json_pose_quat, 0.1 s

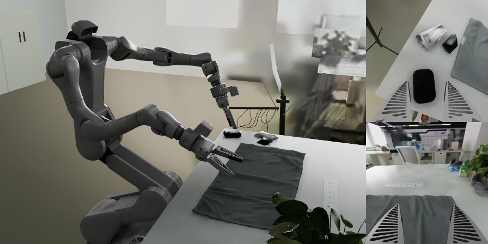R 515 -233 149, 90 0 -43, -1 -100 -3, 119. L 344 422 66, 41 -5 -91, 39 -89 23, 88. Base. Camera 791 -1532 811, -33 88 -34, 94 35 0
{"right": {"position": [0.515, -0.233, 0.149], "rotation": [0.008, -0.845, 0.010, -0.535], "gripper": 0.119}, "left": {"position": [0.344, 0.422, 0.066], "rotation": [0.075, 0.952, 0.220, 0.199], "gripper": 0.088}, "base": [0.000, 0.000, 0.000]}

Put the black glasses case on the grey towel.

{"left": {"position": [0.342, 0.421, 0.056], "rotation": [0.074, 0.953, 0.219, 0.194], "gripper": 0.089}}
